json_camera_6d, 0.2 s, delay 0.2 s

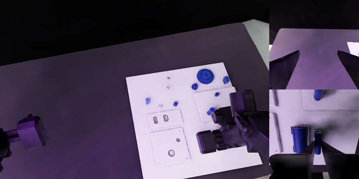R 275 162 703, 0 31 95, 99 -16 6, 12. L -282 75 503, -13 -38 91, 98 -21 5, 86. Camera 754, -1 -41 -91
{"right": {"position": [0.275, 0.162, 0.703], "rotation": [-0.172, -0.935, 0.309, 0.985, -0.163, 0.056], "gripper": 0.012}, "left": {"position": [-0.282, 0.075, 0.503], "rotation": [-0.169, -0.900, -0.401, 0.977, -0.207, 0.053], "gripper": 0.086}}

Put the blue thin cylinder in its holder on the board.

{"right": {"position": [0.274, 0.162, 0.706], "rotation": [-0.173, -0.936, 0.306, 0.985, -0.164, 0.055], "gripper": 0.000}, "left": {"position": [-0.282, 0.075, 0.503], "rotation": [-0.169, -0.900, -0.402, 0.977, -0.207, 0.053], "gripper": 0.086}}
